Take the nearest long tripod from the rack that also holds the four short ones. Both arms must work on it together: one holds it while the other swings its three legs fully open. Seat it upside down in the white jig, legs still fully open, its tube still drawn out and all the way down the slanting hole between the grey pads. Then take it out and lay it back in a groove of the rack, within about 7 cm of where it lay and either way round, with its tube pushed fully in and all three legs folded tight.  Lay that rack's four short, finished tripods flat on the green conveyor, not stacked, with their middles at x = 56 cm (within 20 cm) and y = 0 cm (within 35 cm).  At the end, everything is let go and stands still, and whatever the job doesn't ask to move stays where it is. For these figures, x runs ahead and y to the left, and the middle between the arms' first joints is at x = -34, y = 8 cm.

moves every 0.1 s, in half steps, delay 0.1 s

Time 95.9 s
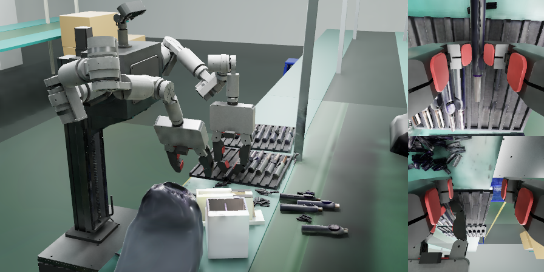C520 R485691683518584551406499534106e426576573 L523705708500600499407500537023e513621771

hold
hold
L500500500500500500513
hold
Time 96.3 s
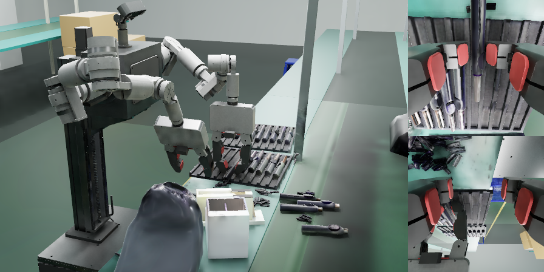C520 R485691683518584551406499534106e426576573 L523705708500600499407500537026e513621771

hold
L500500500500500500514
hold
hold
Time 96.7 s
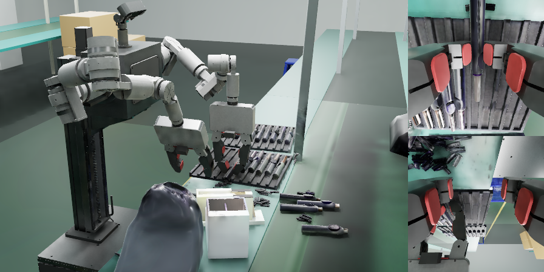C520 R485691683518584551406499534106e426576573 L523705708500600499407500537020e513621771

L500500500500500500517
L498500501500500500512
L500500500500500500507
L500500500500500500507
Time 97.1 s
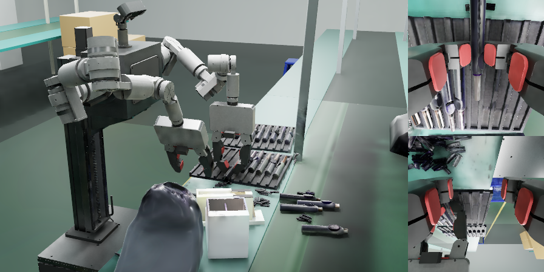C520 R485691683518584551406499534106e426576573 L523705708500600499407500537015e513621771

L500500500500500500517
L502500499500500500491
L500498500500500500491
L500498500500500500496
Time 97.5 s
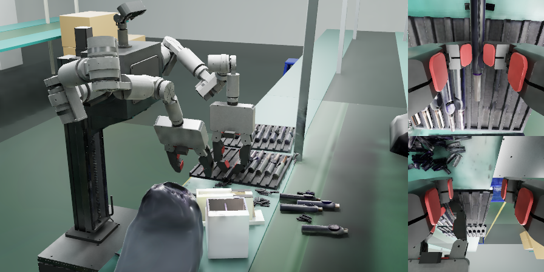C520 R485691683518584551406499534106e426576573 L523705708500600499407500537009e513621771

hold
hold
L500498500
L500492500
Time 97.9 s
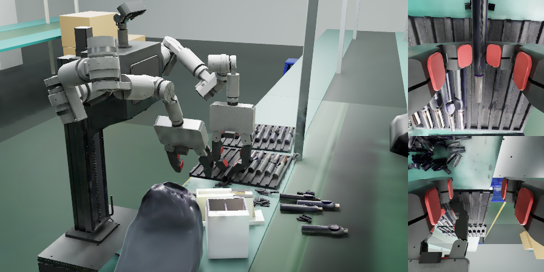C520 R485691683518584551406499534106e426576573 L523705708500600499407500537003e513621771

L500488500
L500484500
L500480500
L500478500
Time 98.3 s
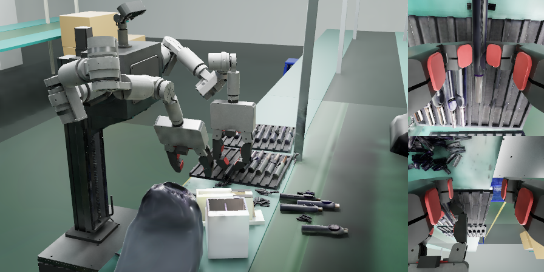C520 R485691683518584551406499534106e426576573 L524703708500600499407500536003e513620770

L500480500
L500488500
L500496500
hold
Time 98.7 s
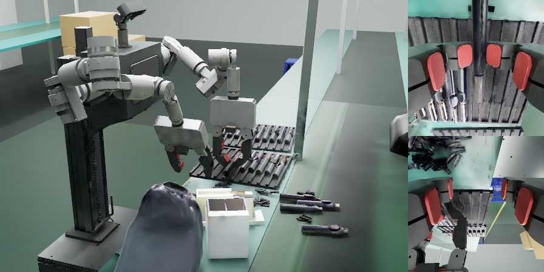C520 R485691683518584551406499534106e426576573 L524699708500600499407501536003e514617770

hold
R510494498 L498496501
R521488499502498499500 L500494500
R525486499 L500492500
R522486501 L500492500
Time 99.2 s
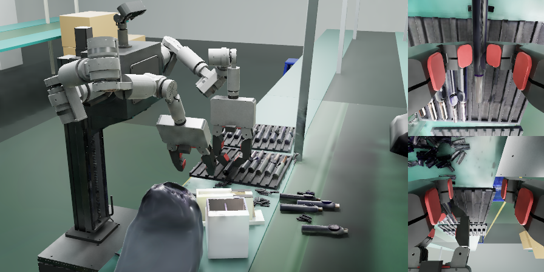C520 R487690682518584552406499533106e427577573 L524699709500600500407500536003e514617770

R522488501503500501500 L500492500
R522488502 L500490500
R522490502502498499500e509498507 L500488500
R525490504 L500488500
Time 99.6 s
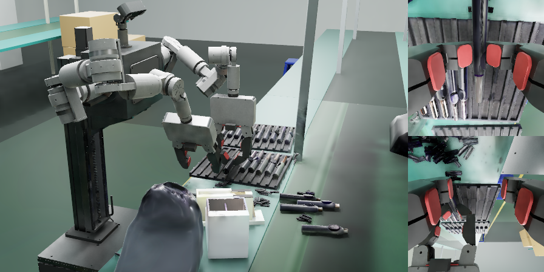C520 R493687682518583553406499533106e428578574 L524697709500600499407500536003e514616770

R524490506 L500488500
R521490505502500499500 L500488500
R522492507 L500490500
R524494508502498499500 L500490500
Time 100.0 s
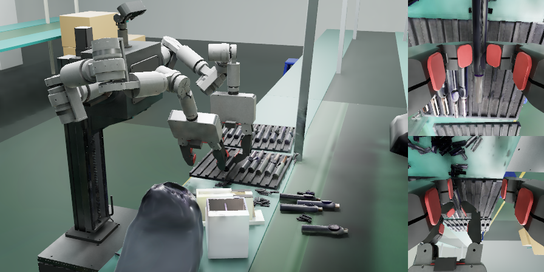C520 R498685683518582554406499533106e430578576 L524694709500600499407500536003e514614769

R524494508 L500490500
R525494510502500499500 L499490498
R522494509 L500490500
R521496509503498501500 L500492500
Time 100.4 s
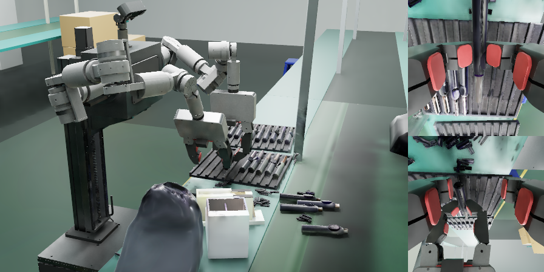C520 R503683685518581555405499532106e433580578 L524692709500600499407500536003e514613769

R521496511 L500494500
R521498511 L500494500
R519498512502500499500 L500496500
R516498509 L500496500
